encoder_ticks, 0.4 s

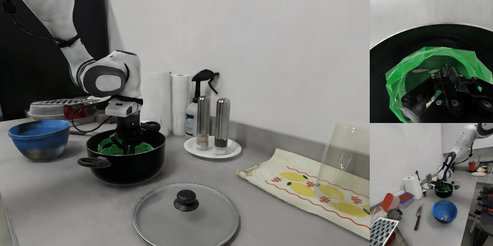R joints 7 43 -3 -109 13 153 94, 618 54 31, 2 10 -100, 98 -19 0, 12. Camera 239 -596 368, 68 68 -29, 71 -70 2
2130,2542,2010,803,2196,3793,3121,12

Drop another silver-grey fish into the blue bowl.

2125,2558,2016,810,2202,3806,3120,13
